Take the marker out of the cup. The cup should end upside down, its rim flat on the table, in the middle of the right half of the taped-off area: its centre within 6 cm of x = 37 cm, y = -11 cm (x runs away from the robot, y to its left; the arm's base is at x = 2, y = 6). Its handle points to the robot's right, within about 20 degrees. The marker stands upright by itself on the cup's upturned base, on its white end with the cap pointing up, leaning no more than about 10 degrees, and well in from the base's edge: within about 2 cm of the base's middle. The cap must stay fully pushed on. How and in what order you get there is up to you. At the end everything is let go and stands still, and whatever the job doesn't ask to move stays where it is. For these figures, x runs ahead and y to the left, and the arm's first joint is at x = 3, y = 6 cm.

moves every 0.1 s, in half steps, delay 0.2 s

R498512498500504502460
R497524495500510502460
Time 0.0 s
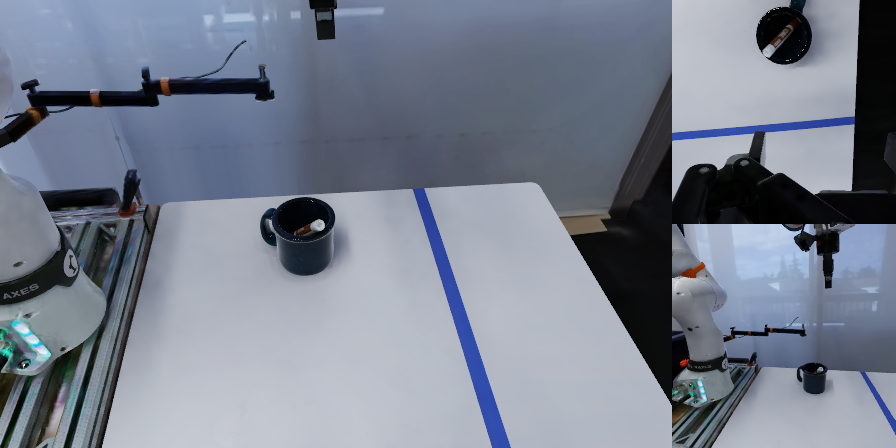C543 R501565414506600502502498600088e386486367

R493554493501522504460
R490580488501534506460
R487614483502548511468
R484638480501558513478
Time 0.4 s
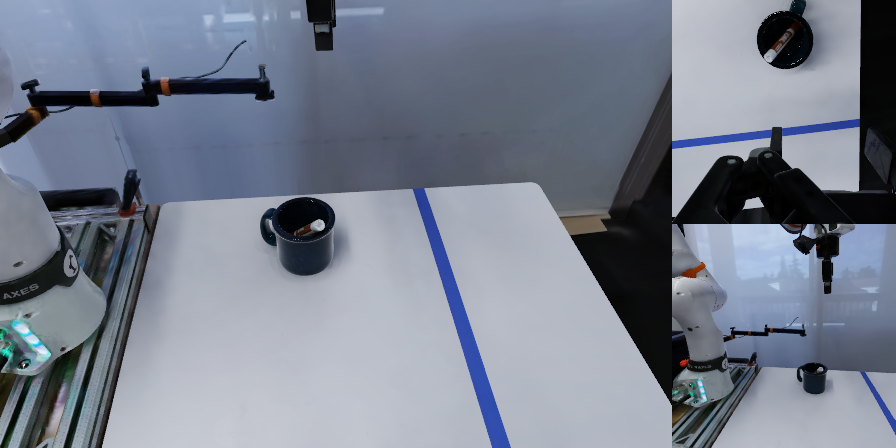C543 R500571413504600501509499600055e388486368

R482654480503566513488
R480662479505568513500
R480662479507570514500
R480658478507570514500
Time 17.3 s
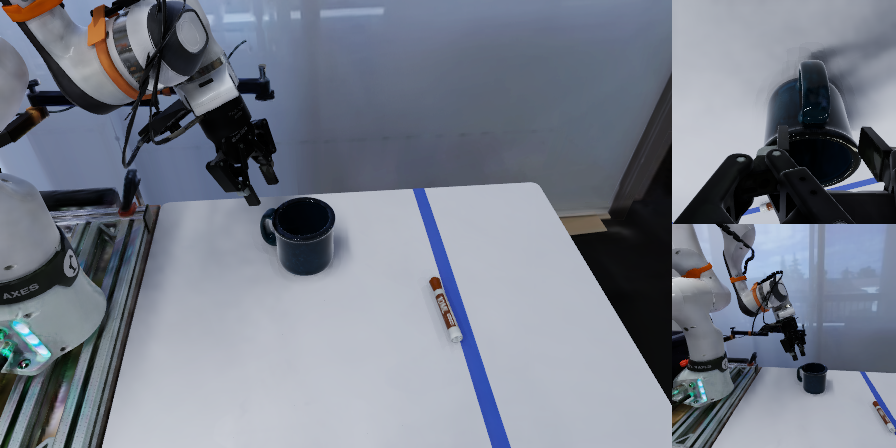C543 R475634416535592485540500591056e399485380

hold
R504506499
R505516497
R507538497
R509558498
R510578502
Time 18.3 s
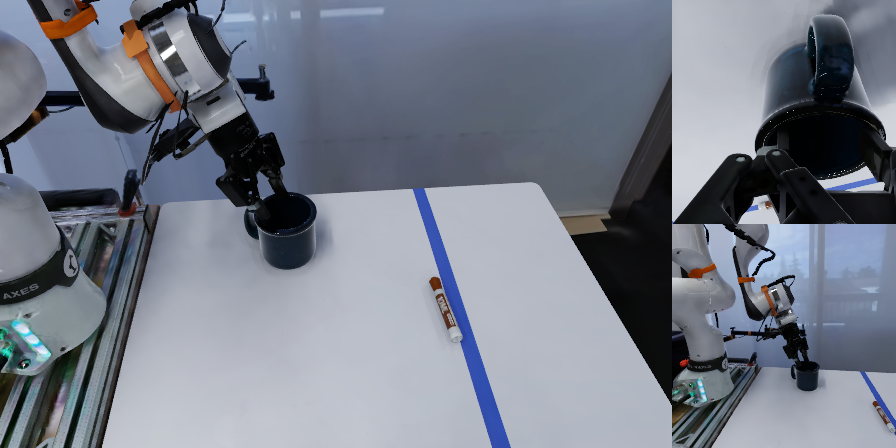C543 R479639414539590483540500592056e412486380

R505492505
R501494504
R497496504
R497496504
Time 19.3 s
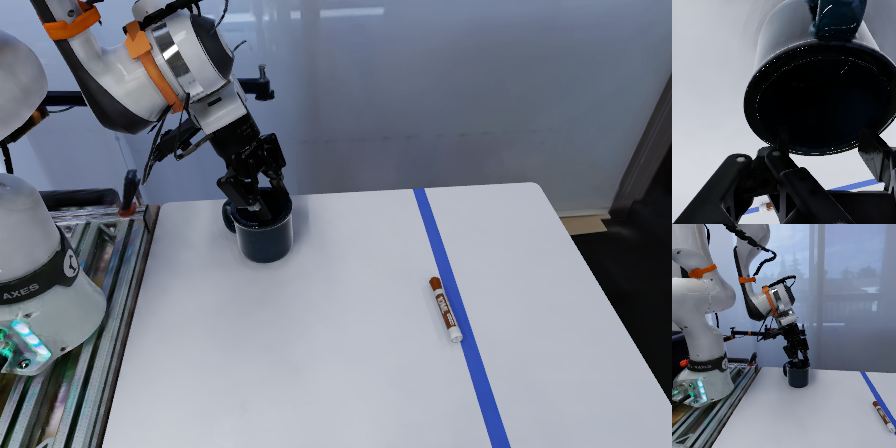C543 R479640414539591484541499591056e412486380

R464466505
R449468512498500502500
R435470517500500500500
R420482520502502502500
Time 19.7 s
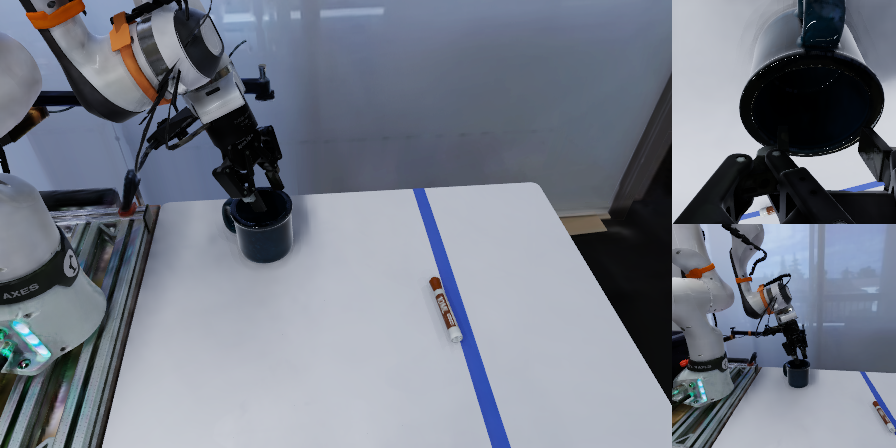C543 R476637417536592484542500591056e406486381

R412492519501502504500
R420502512499502506500
R431508508499502506500
R451512500497502505500
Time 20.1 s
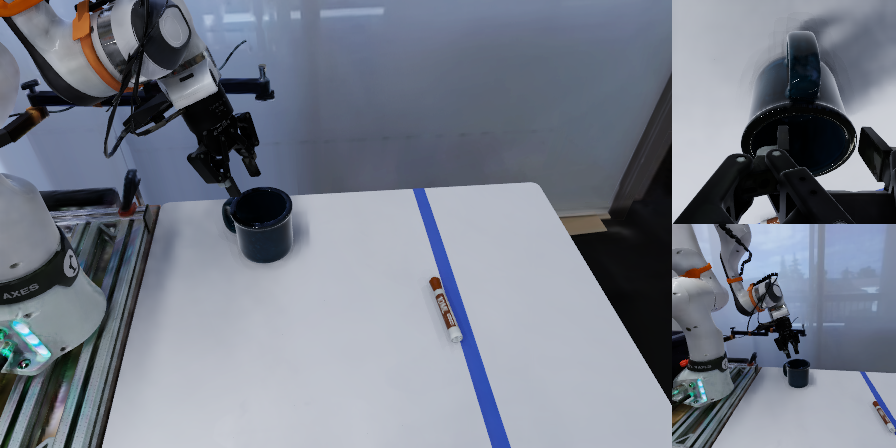C543 R465635423533593486544498590056e396485379

R464512495497504504500
R476510489497504504500
R480508490497504504500e507498493
R482508490
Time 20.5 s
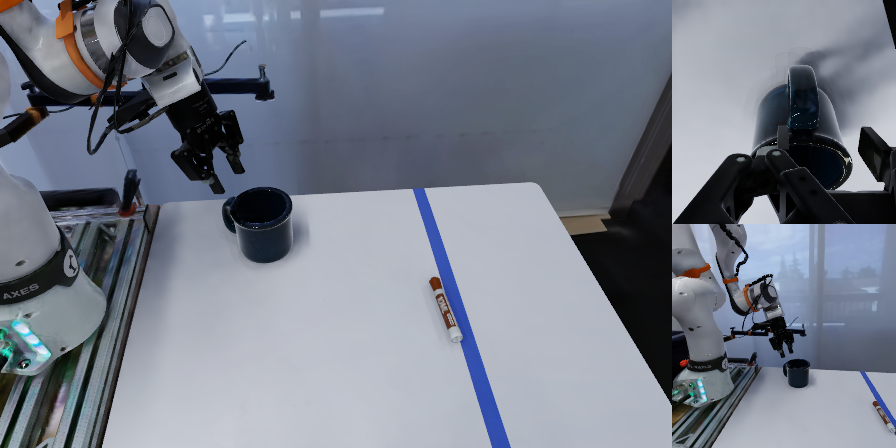C543 R458636426532594487544498590056e394485378

R484508490
R486508487
R486508487
R490506490
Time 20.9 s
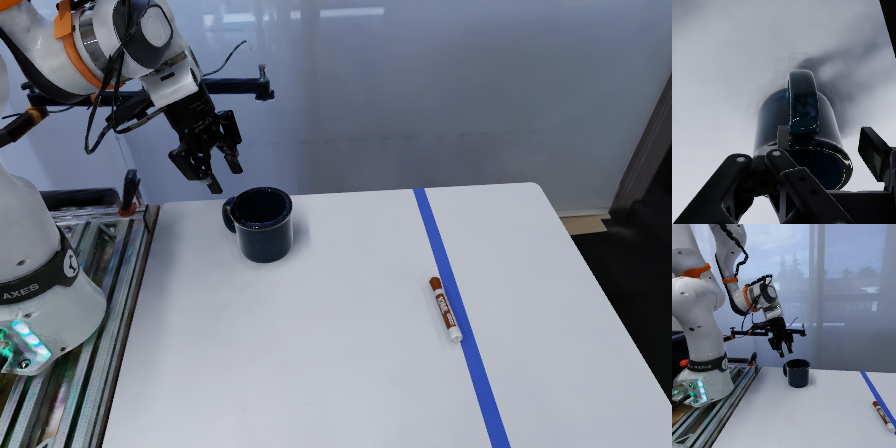C543 R458636426531594487544497590056e394485378

R493504493
R497502495
hold
hold
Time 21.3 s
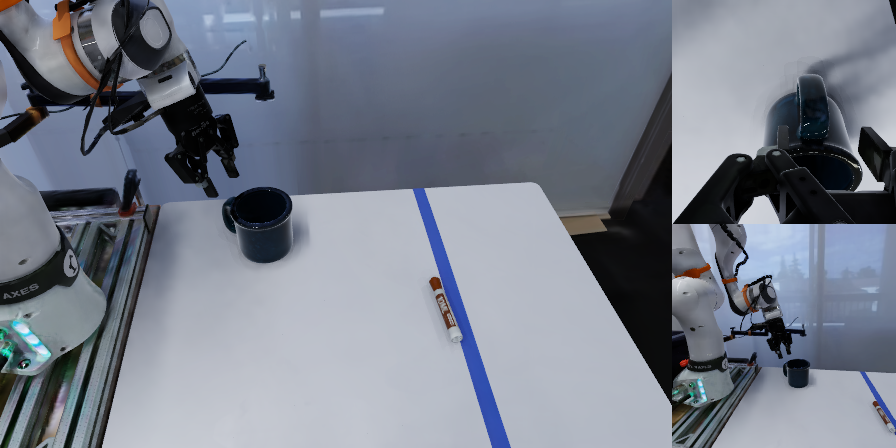C543 R456637425530594486545499589056e395485377

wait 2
R502502500
R504504501
R506512499
R509520498
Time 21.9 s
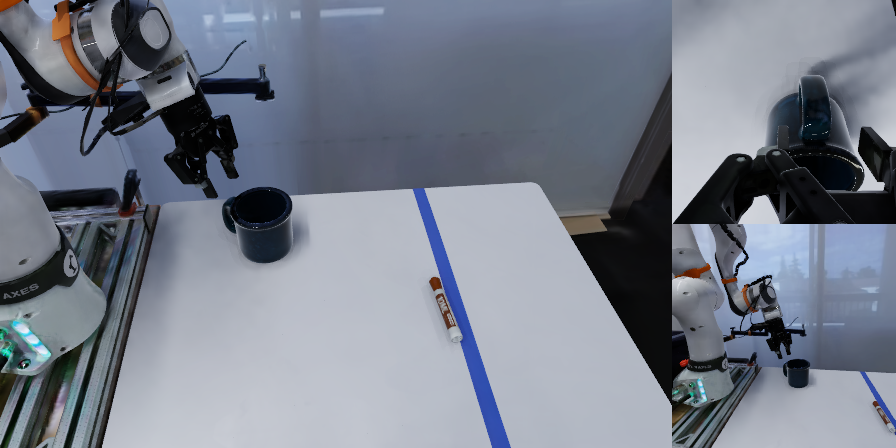C543 R456637424530594485545499589056e395485378

R510532500
R509540506
R508546512503500505500
R507550516505502507500
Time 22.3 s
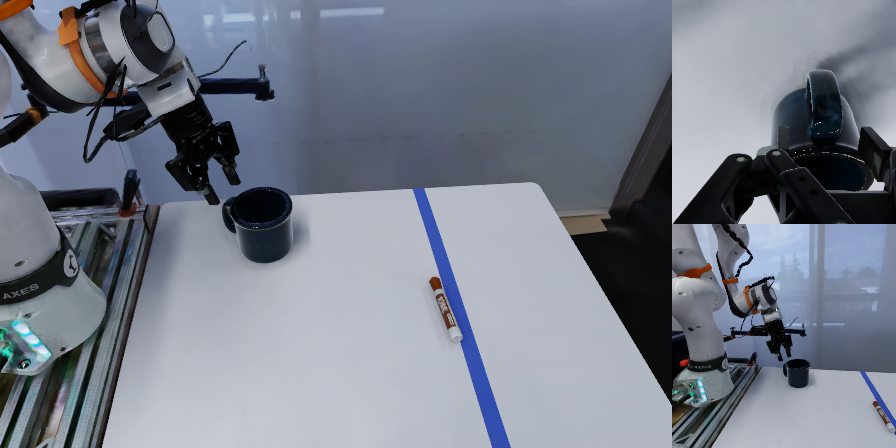C543 R457640422533593483545500590056e399485379

R506552520507502507500
R508552520507502507500
R506550522506502509500
R504546521506504509500
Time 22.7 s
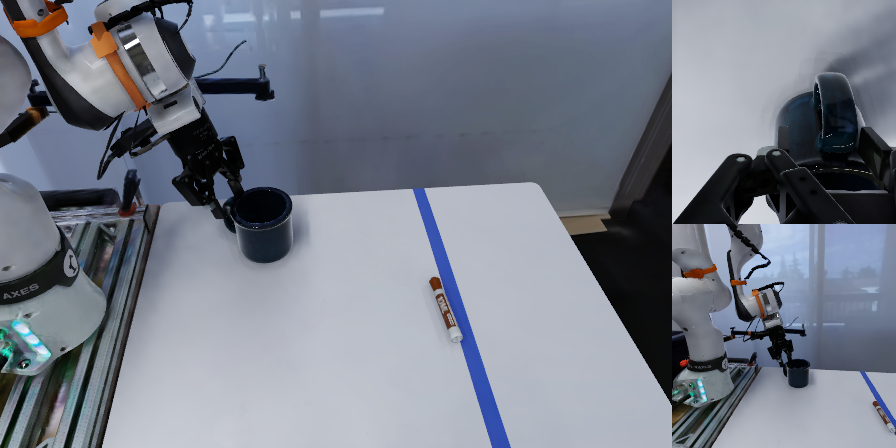C543 R459647420534592483544500590056e415487381

R502536521504504509500
R501528516505502507500
R499516516503502505500
R500510512e520508500
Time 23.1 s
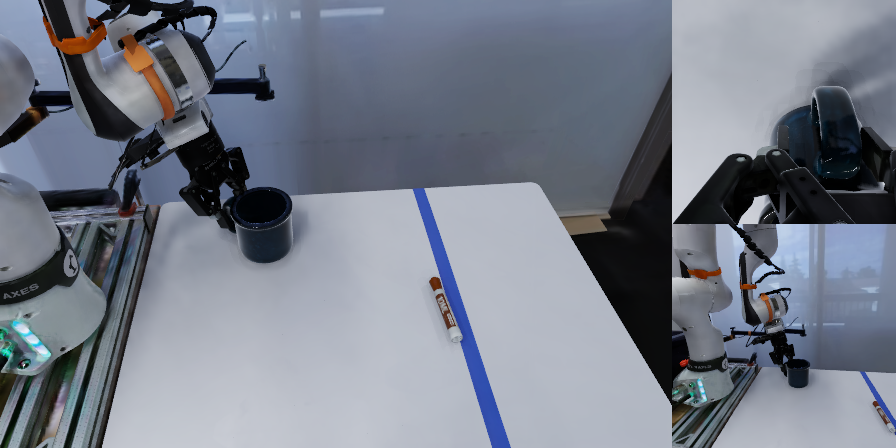C543 R460651421532593484544500590056e429489380

R500504512
R500500512
R499500514
R497500514
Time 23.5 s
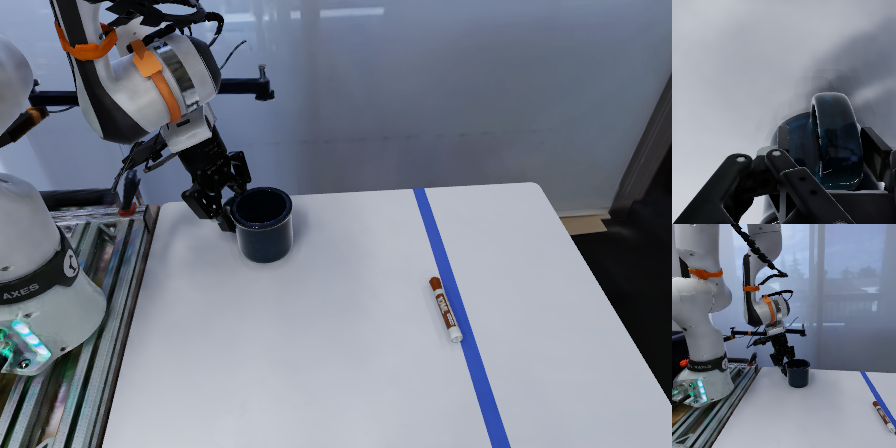C543 R460653421531594483545501589056e433491379

R498500512
R496500507
R497500505
R497500504
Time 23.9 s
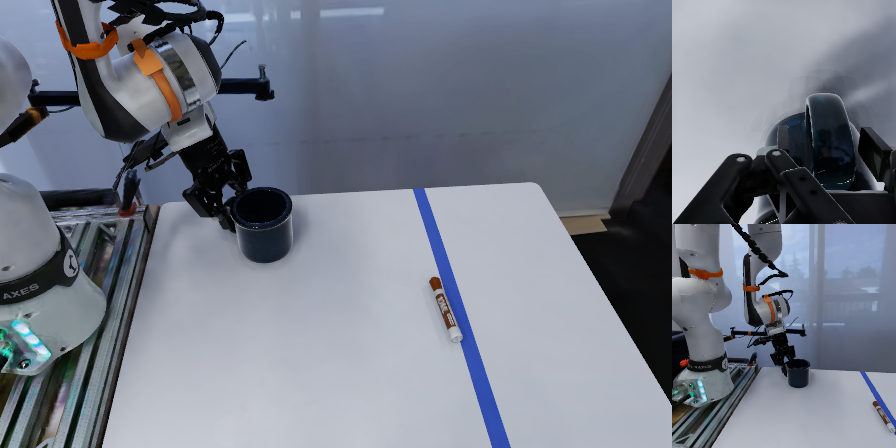C543 R460653422532594484545500589056e433491380

hold
hold
hold
hold
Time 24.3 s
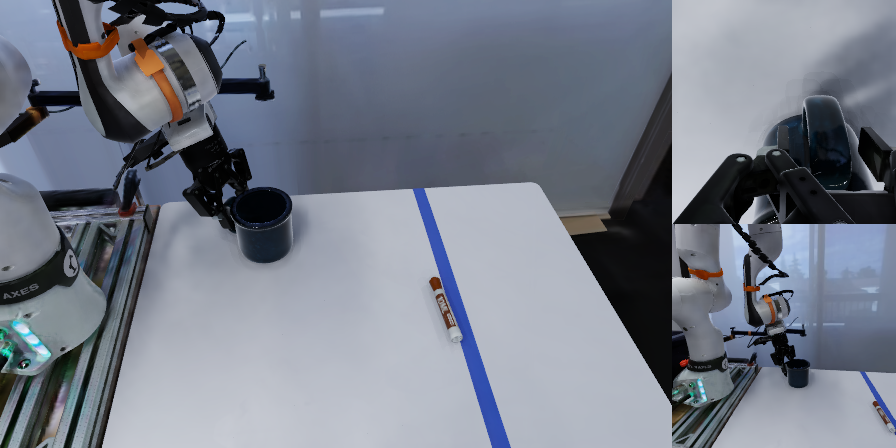C543 R460653423531594485545500589056e433491380

hold
R498500498500500502460
R498500498500500502460
R500500498500500500460
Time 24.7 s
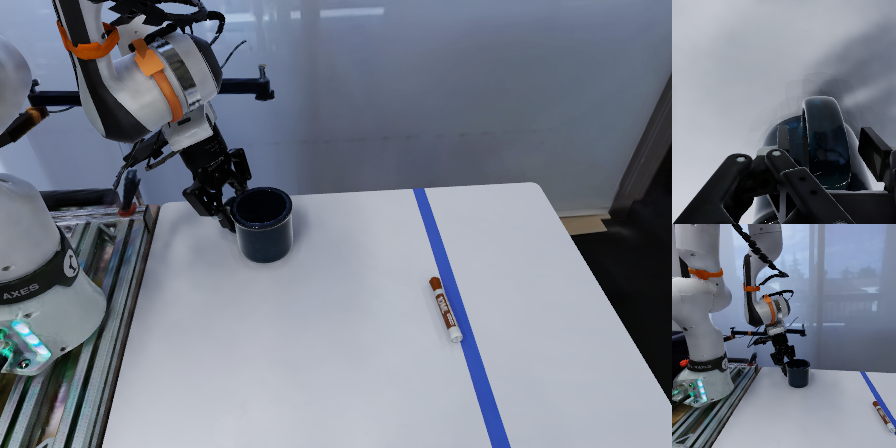C543 R460653423531594485545500589055e433491380

R501500496500498500460
R500500498500498500467
R500500498500498500476
R500500498500498500476
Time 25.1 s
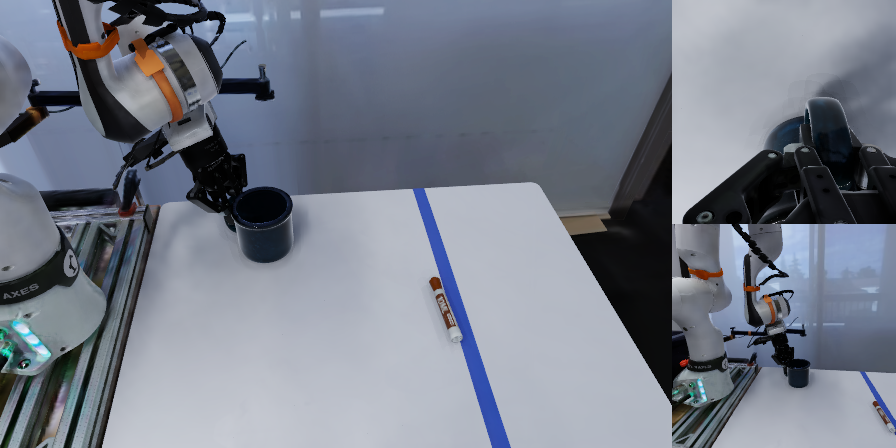C543 R460653423530594485545499589024e433491380

R500500498500498500476
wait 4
R500494498500500502490
R500490498501500504490
R500478498503500507490
R498468498504500509490
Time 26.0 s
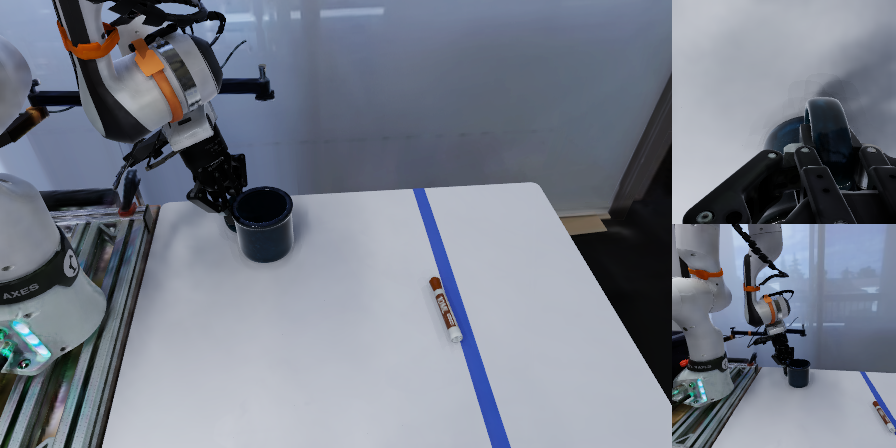C543 R460653423530594485545500589024e433491380

R498458498506502509490
R501450494505502507490
R508450489504502503490
R515450487501500496490
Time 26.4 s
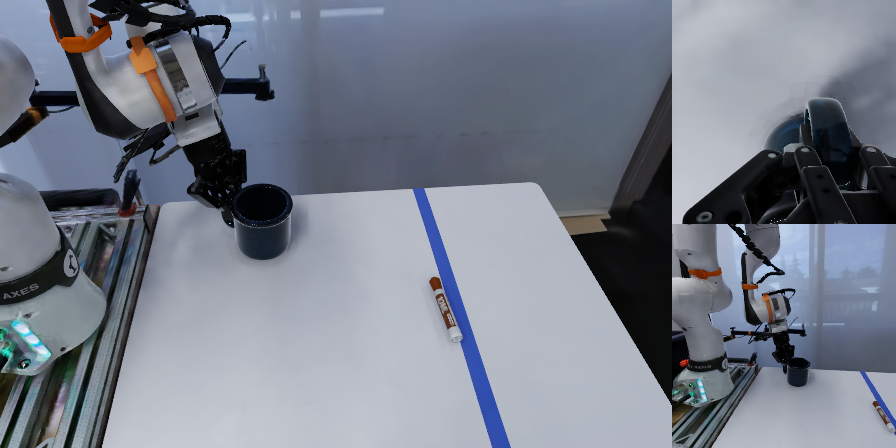C543 R459651424521597489545501589024e428489379

R522454484501502494490
R523456486501504496490
R529458490502506498490
R535458491504510503490
